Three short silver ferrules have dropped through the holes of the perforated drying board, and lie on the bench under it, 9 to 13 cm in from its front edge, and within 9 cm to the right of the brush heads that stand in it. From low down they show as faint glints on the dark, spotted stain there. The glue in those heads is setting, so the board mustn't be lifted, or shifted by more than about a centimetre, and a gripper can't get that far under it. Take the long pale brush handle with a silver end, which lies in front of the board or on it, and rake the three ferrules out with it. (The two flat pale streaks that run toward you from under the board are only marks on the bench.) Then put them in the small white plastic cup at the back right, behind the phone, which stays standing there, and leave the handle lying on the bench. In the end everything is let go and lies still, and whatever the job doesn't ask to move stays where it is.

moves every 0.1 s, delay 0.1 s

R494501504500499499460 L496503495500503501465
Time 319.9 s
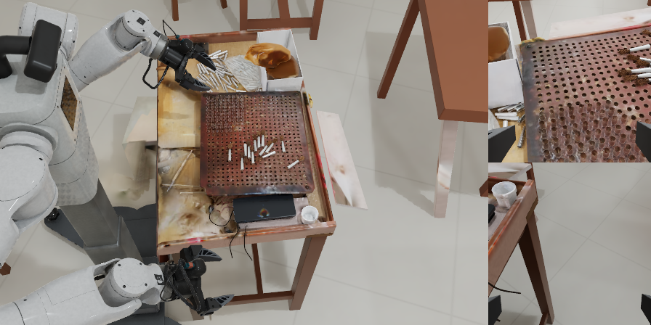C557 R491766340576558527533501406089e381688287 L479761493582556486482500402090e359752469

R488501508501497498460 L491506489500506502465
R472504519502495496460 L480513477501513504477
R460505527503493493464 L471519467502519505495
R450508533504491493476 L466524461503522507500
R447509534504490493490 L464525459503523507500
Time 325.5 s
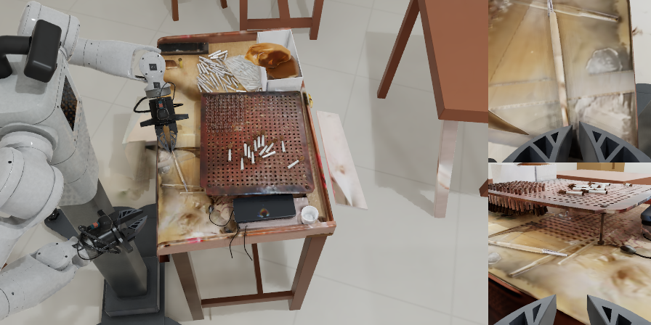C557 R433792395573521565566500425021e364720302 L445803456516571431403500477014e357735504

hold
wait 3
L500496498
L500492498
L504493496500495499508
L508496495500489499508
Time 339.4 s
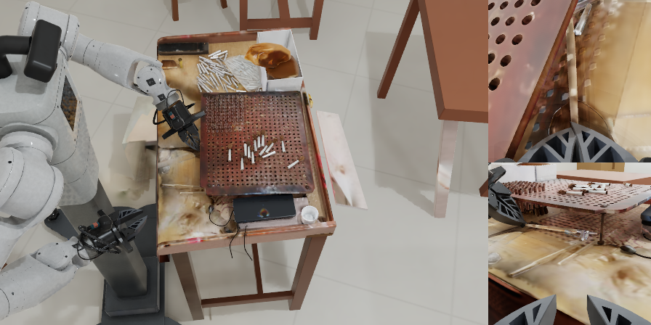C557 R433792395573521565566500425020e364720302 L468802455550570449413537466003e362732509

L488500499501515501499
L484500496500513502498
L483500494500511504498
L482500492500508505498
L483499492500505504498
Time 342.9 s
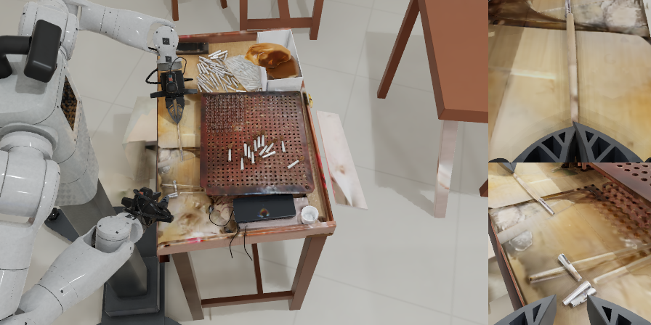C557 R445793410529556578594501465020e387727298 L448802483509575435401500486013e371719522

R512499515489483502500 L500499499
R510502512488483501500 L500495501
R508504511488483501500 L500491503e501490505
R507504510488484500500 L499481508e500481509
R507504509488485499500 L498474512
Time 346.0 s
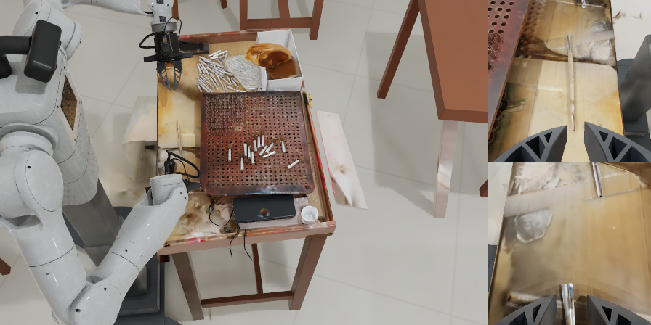C557 R451803424493580560599500512020e419743317 L447774494509575434401500486022e365704526

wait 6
R499500499
R499499499
R499499499499499500486
R499499499499500500486
R500499500500500500493
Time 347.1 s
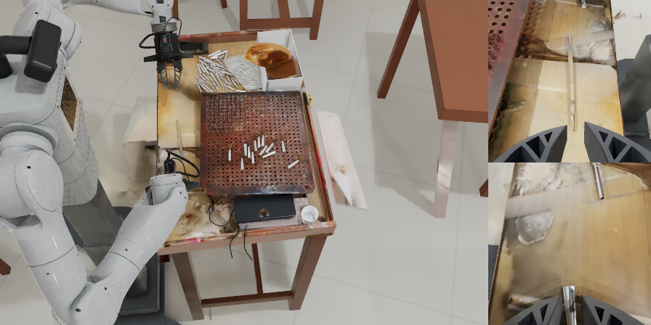C557 R451803424492580560599500512009e419743317 L447774494509575434401500486022e365704526

hold
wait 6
R500493498500501500500
R500486497500502500500
R500468495500505499500
R500454492500508499500
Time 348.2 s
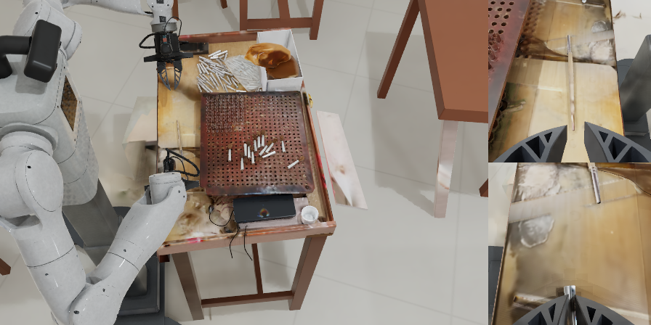C557 R450798423494580560600501510005e419743316 L447774494509575434401500486022e365704526

R518451487500512499500
R536456482499516499500
R557474479499519499500
R567488479499519499500
R571497477498519500500
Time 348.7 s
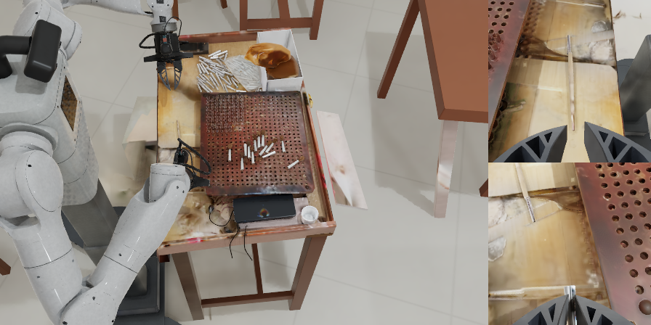C557 R466780416509580559599501484005e421739312 L447774494509575434401500486022e365704526

R571498474496519500500e540464489
R571499472495519500500e534470496
R571499473496519500500
R570498476497519500500
R569498478498518501500
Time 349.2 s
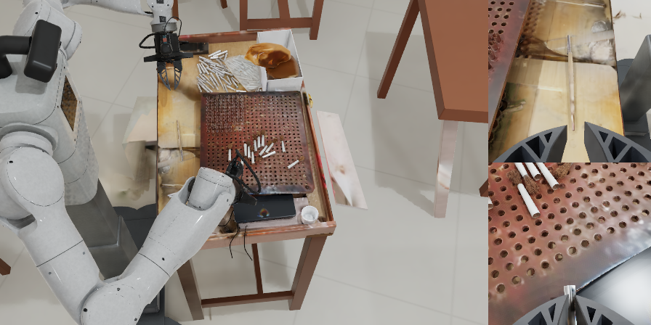C557 R501779404527583549588500452005e437727311 L447774494509575434401500486022e365704526

R568498478498518501500
R568499478498518501500
R558504483498513501500
R550508487499508501500
R539512492499504501500e522484518
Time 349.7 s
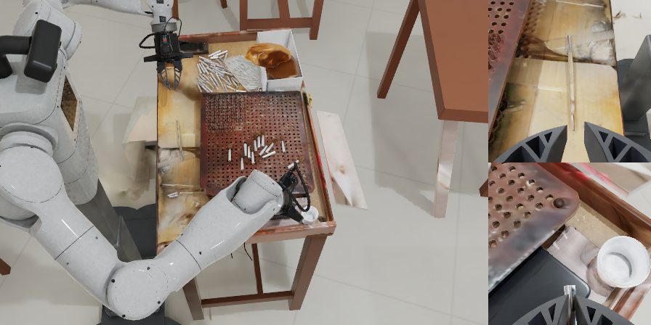C557 R533779394537585538571500430005e449721320 L447774494509575434401500486022e365704526

R533513494e519484517
R522510495
R514507497
R507503500
R502501501
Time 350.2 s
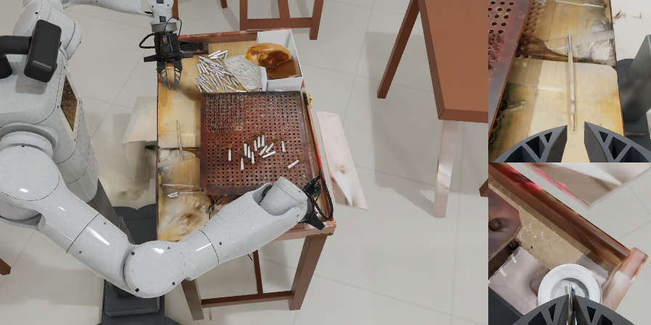C557 R546784391538585536569500428005e456717327 L447774494509575434401500486022e365704526

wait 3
R501501502
R501502502
R502506503
R503509503
R502511504
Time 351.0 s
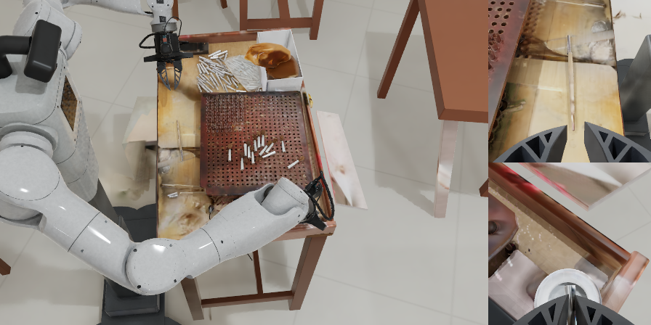C557 R547785392538585536569500428005e456717329 L447774494509575434401500486022e365704526

R502512504
R501510504
R501507502
R500504501500500500509
R500502500500500500509
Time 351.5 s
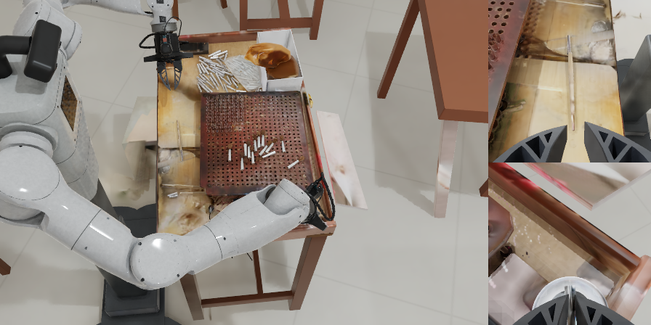C557 R548789393538585536569500428006e457718331 L447774494509575434401500486022e365704526

R499501501500500500506
Re498505501
hold
R499500502
hold
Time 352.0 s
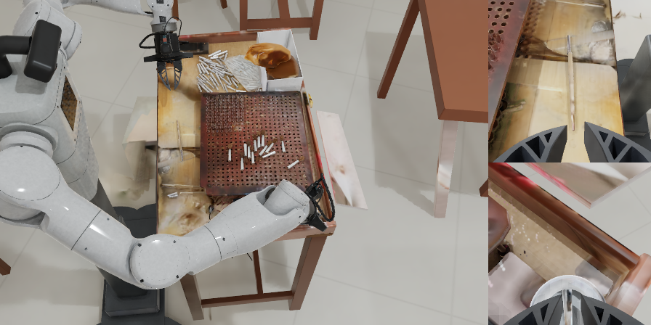C557 R548790393538585536569500428013e457719332 L447774494509575434401500486022e365704526

hold
hold
hold
R498495499
R497488498
